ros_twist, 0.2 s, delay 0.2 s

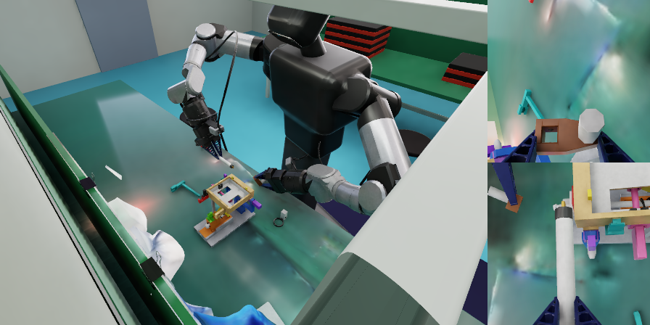R 313 -125 203, -22 51 -83, 97 22 -12, 13. L 192 -11 103, 28 -83 -48, -43 34 -84, 47. Camera 644 618 871, -39 -65 -65, -86 51 0

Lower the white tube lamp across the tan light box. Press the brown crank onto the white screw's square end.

right_twist: {linear: {x: 0.000, y: 0.000, z: 0.000}, angular: {x: 0.00, y: 0.00, z: 0.00}}
right_gripper: {position: 0.000}
left_twist: {linear: {x: 0.010, y: -0.009, z: -0.037}, angular: {x: 0.27, y: -0.57, z: 0.16}}
left_gripper: {position: 0.000}
